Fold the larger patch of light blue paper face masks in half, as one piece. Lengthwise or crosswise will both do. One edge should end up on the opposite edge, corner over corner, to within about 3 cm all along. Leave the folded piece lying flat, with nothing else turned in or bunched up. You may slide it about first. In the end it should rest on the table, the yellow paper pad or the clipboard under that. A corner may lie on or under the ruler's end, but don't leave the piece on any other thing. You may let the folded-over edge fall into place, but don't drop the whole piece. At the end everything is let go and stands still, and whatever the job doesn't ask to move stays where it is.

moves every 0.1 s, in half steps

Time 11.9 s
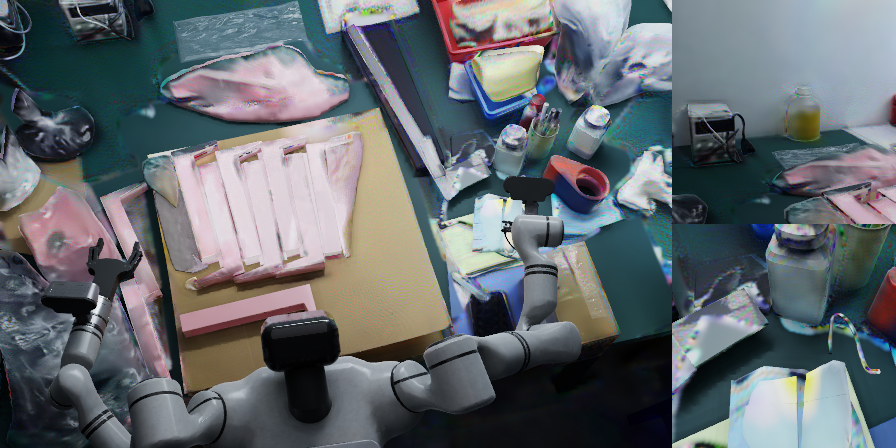C564 R600931458508588546599497488009e588861367 L390892428508528596600500492066e419881310

R525530497
R513518498
R508516500
R506518501
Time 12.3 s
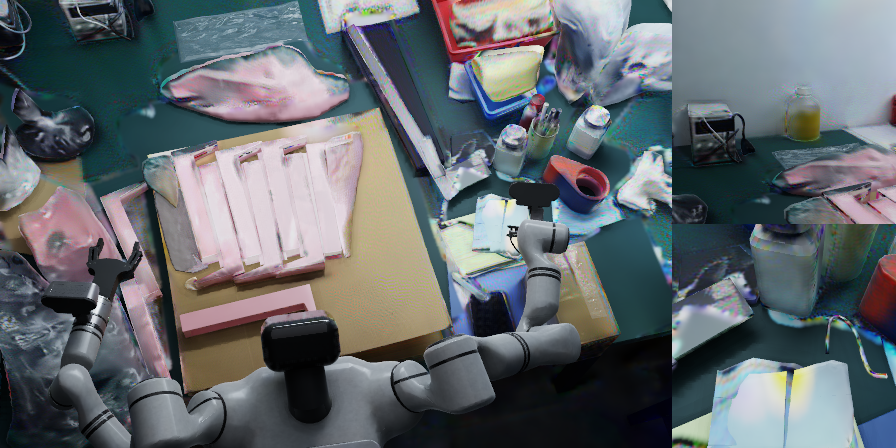C564 R604936457509588546599496488009e588862366 L390892428508528596600500492066e419881310

R506518499
R504514501
R504512501
R504512501
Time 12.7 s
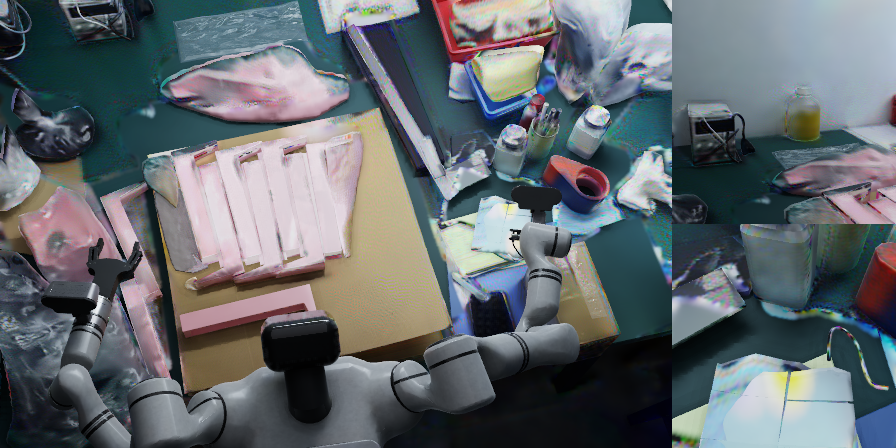C564 R605939457509588546599496488009e588862366 L390892428508528596600500492066e419881310

R504512501
R502510500
R500506502
R497502504
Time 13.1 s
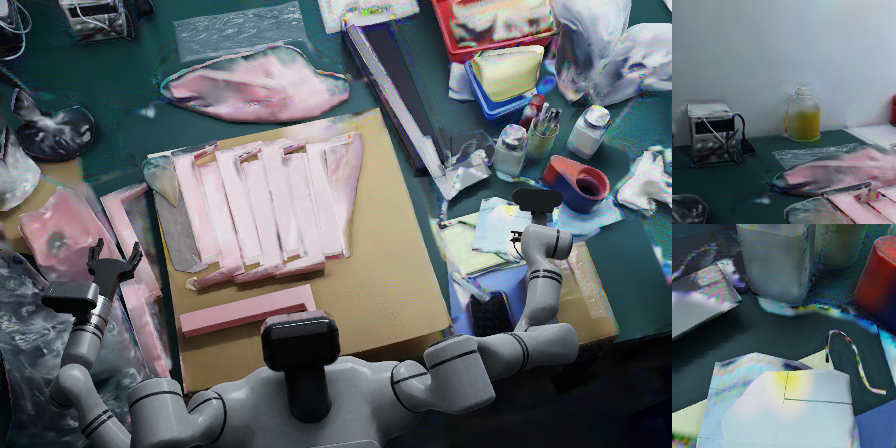C564 R606940457509588546599496488009e587862367 L390892428508528596600500492066e419881310

hold
hold
hold
hold
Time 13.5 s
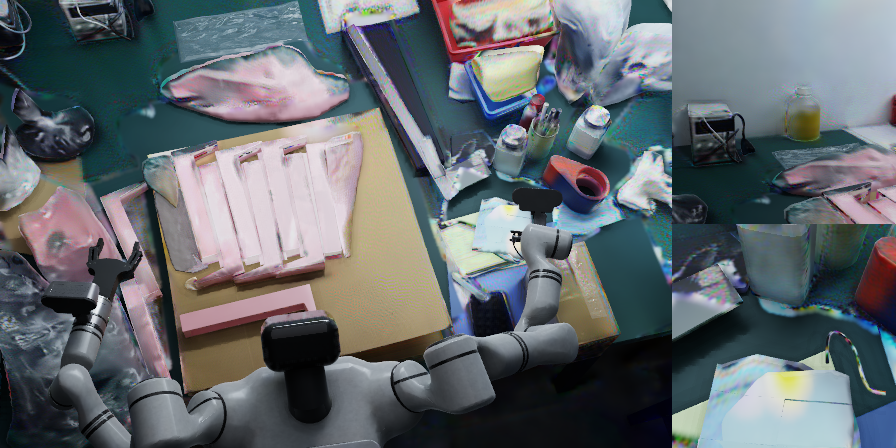C564 R606940457509588546599497488009e587862367 L390892428508528596600500492066e419881310

hold
hold
hold
hold
R500500500500500500521
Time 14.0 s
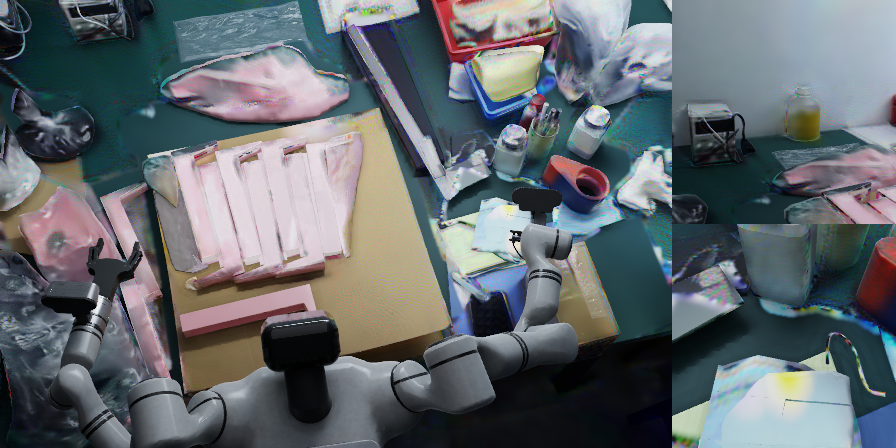C564 R605940457509588546599497488010e587862367 L390892428508528596600500492066e419881310

R500500500500500500521
R500500500500500500517
hold
hold
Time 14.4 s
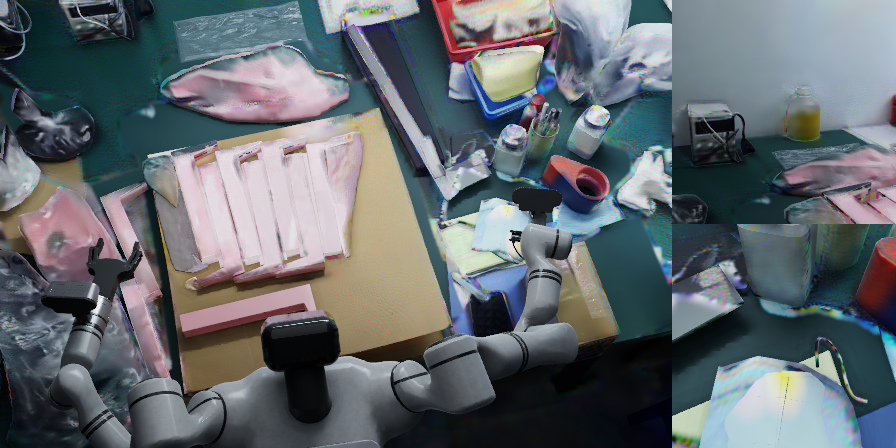C564 R605940457509588546599497488028e587862367 L390892428508528596600500492066e419881310

hold
hold
R495462495489502502538
R492424490479504504538
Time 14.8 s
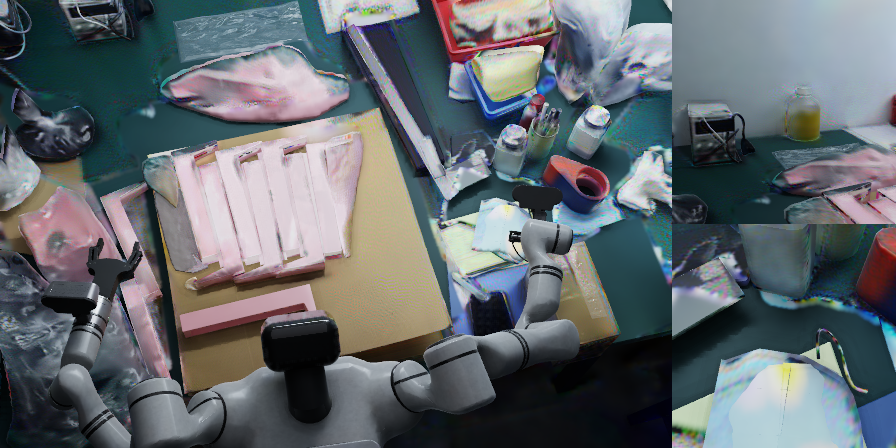C564 R604937455507591541599498486049e588860369 L390892428508528596600500492066e419881310

R486398489477502504526
R480404478475504505508
R470414466475504505500
R465418462475504505500
